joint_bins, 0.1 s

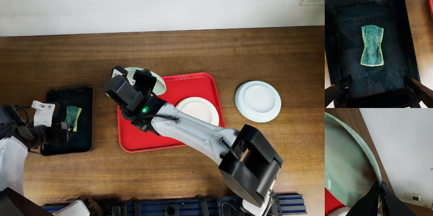R joints 52 115 86 -12 53 -36, 422 66 201, 91 -15 -40, 33 -35 88, 5. L joints 35 82 48 -36 21 38, 276 370 99, 44 -12 -89, -11 -99 8, 75. Camera 66 24 790, 36 -1 -93, -4 -100 -1

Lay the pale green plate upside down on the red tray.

130 129 122 142 131 115 0 129 125 130 124 128 130 214
